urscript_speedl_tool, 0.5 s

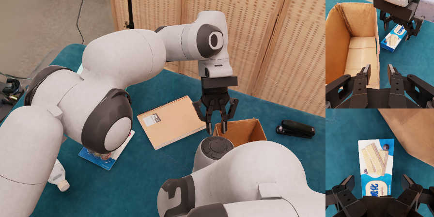R 114 956 369, 0 100 -1, 88 0 -47, 85. L 159 848 568, 8 74 -67, -99 0 -12, 32. Camera 1001, 0 80 60, 100 0 0

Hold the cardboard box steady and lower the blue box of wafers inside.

speedl(in_tool([0.001, -0.001, -0.001, 0.00, 0.00, 0.00]), a=5) # right
rq_move(0) # right
speedl(in_tool([0.000, 0.000, 0.000, 0.00, 0.00, 0.00]), a=5) # left
rq_move(160) # left
